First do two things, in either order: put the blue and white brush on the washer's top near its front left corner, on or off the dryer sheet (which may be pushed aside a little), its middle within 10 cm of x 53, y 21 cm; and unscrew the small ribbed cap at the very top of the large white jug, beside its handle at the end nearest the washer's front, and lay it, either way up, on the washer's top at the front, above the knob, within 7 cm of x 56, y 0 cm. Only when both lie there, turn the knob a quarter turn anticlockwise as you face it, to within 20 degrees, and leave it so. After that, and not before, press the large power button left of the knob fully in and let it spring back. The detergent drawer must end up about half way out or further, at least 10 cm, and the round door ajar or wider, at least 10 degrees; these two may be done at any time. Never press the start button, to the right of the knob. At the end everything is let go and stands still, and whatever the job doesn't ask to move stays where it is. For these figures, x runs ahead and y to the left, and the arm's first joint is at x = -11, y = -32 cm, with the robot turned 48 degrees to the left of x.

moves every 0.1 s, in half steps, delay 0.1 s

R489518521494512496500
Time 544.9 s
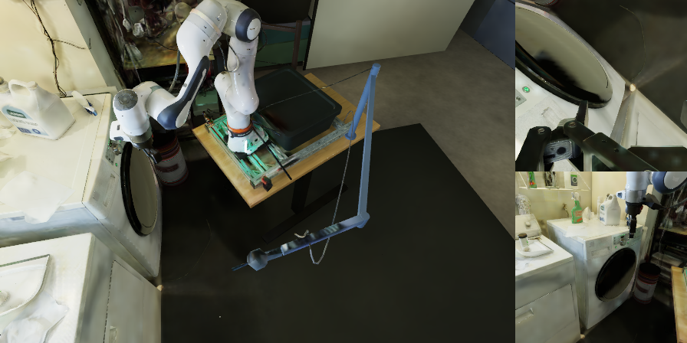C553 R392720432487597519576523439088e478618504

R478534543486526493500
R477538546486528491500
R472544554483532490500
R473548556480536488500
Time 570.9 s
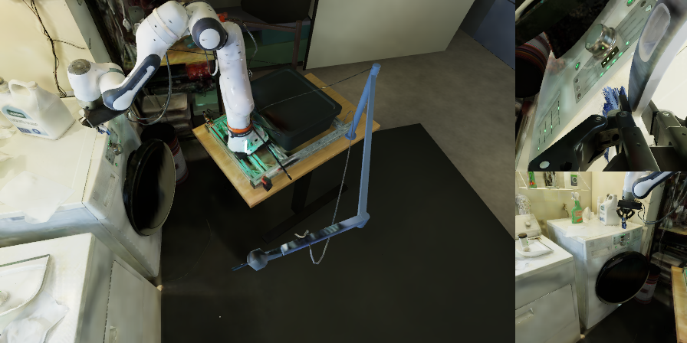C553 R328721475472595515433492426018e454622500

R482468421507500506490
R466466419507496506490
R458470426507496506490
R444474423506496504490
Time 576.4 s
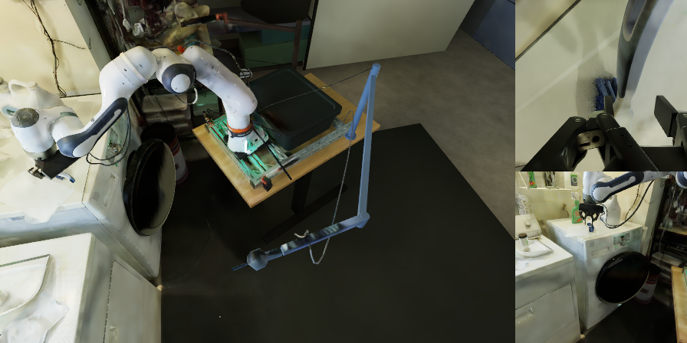C553 R302724416467594511451493413046e423649475

R490380584509510507500
R474392609512512508500
R466404621512512508506
R461408625512512508506
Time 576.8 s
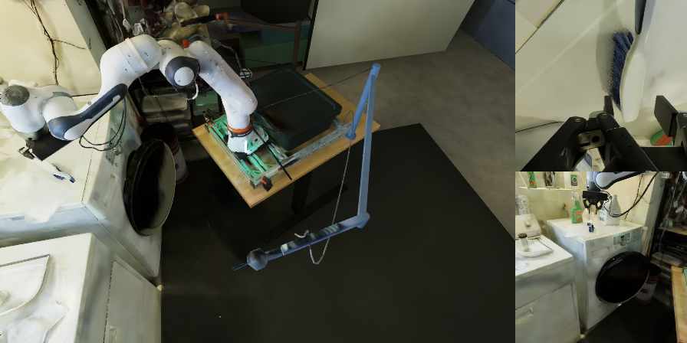C553 R299706427463591517446494416046e426643478

R461408625512510508507
R461406623512510508500
R462408621512508508500
R461408619514508507500
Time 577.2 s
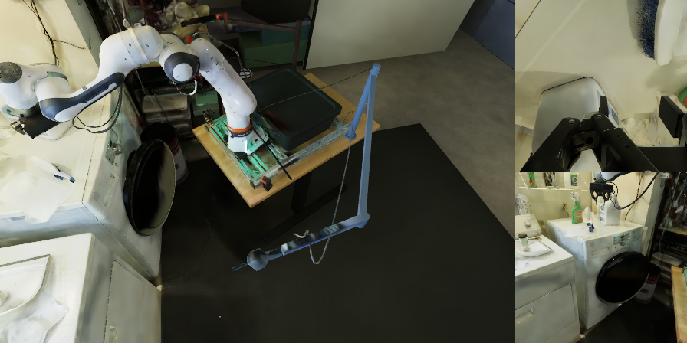C553 R292693447460588527439496421054e427641482

R464422605513508506500
R465436591510506504500
R465448580509504505500
R462458577510504504500
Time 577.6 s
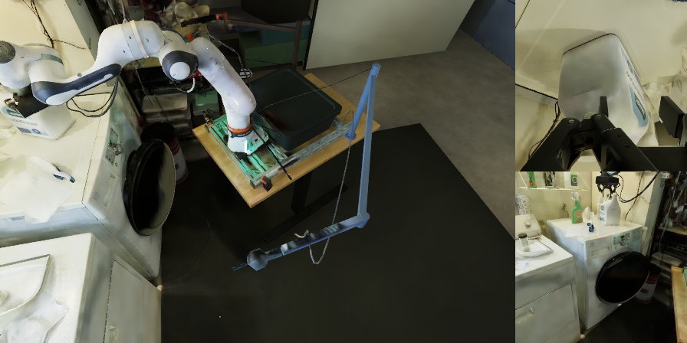C553 R287681463458584535433497426054e426641485

R458464579510506504500
R456470573510504504500
R462480556508502503500
R465484548507502502500
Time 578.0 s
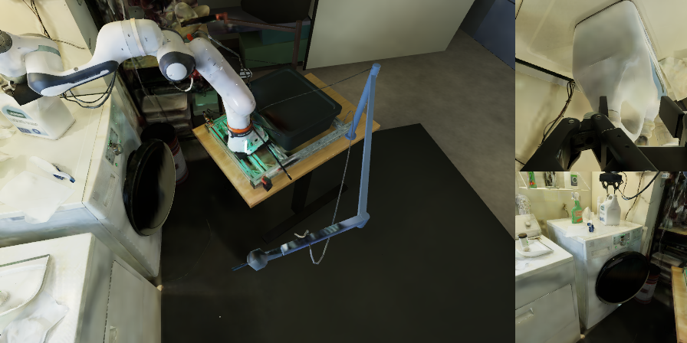C553 R284675474457581540430498429054e424642486

R469488540507500502500
R470488538507500502500
R472490533
R477492529504498500500
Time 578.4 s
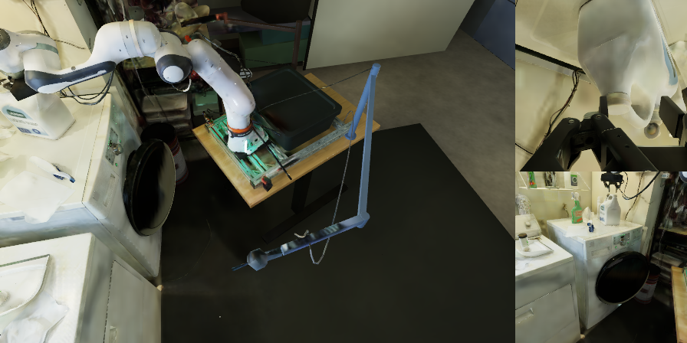C553 R280673481456578544427498431054e421644487

R480492525
R481492523504498499500
R480492521
R480494521504498499500
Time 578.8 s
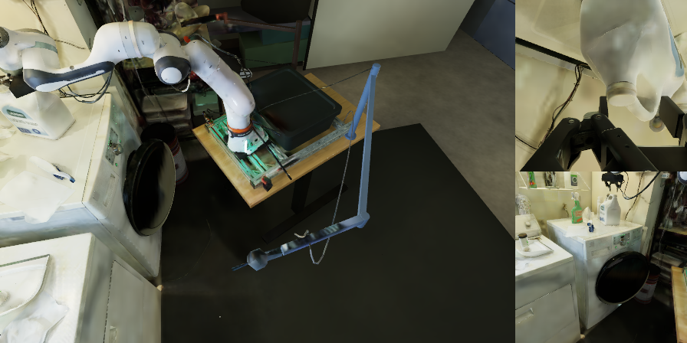C553 R278672485456577546426498433054e420645487

R481496518
R484498515
R487500510
R490500506502494499500
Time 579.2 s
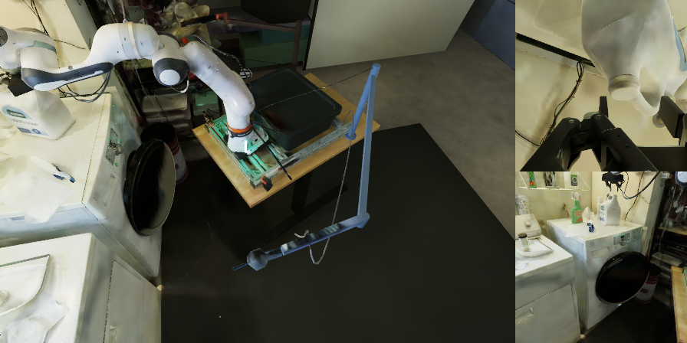C553 R277671487457577547425498433054e418647487

R491500506502494499500
R491500506502494499500
R491500506501494497500
R491500504
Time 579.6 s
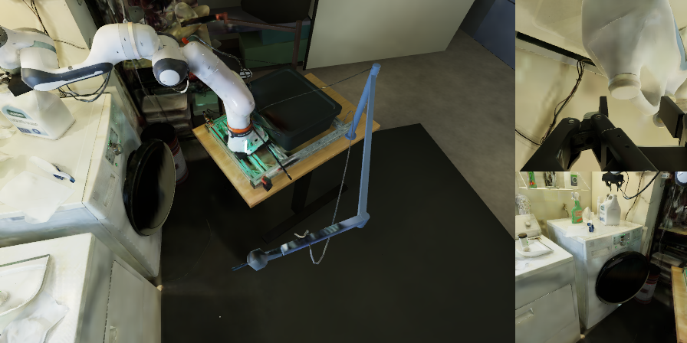C553 R277671487456577547426499433054e418647487

R493500503
R493500498
R496502495
R495502493
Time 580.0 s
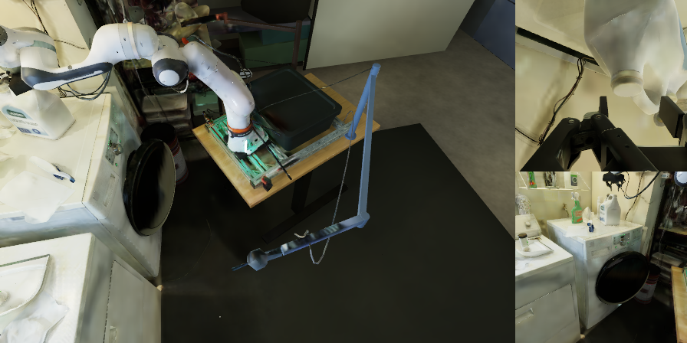C553 R276671488457576548427501432054e418647488

R498502494
R499500496
hold
hold
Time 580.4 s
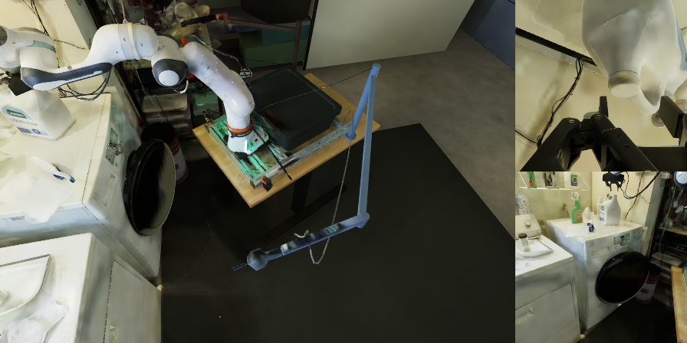C553 R276671488456577547427500432054e417648488

hold
hold
hold
R495514509
